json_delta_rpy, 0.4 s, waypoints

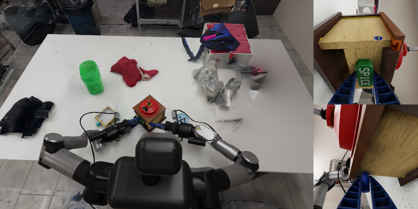R 349 20 99, 24 96 -13, 19 -18 -96, 14. L 391 104 76, 54 -84 -1, 1 -1 100, 28. Camera -130 -32 1051, 55 3 -83, 5 -100 0

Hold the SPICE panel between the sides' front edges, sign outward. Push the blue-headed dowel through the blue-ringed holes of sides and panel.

{"right": {"position": {"x": 0.5, "y": 0.9, "z": 0.2}, "rotation": {"roll": -0.3, "pitch": -0.6, "yaw": -0.6}, "grip": 0.28}, "left": {"position": {"x": 0.1, "y": -1.4, "z": 1.1}, "rotation": {"roll": -0.2, "pitch": 0.1, "yaw": 0.0}, "grip": 0.42}}
